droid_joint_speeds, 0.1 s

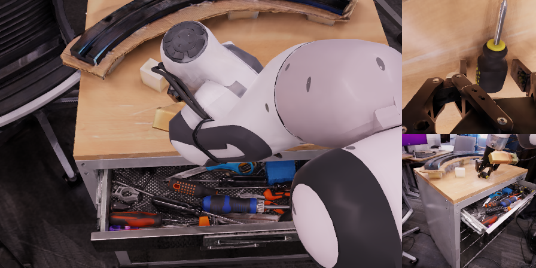R joints 2 24 11 -116 -36 151 67, 647 130 12, 30 -15 -94, 44 90 0, 53. Camera 47 231 871, 53 -8 -84, -15 -99 0

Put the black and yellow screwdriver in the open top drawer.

[0.01, -0.01, -0.01, -0.01, -0.01, 0.02, 0.02, 0.86]
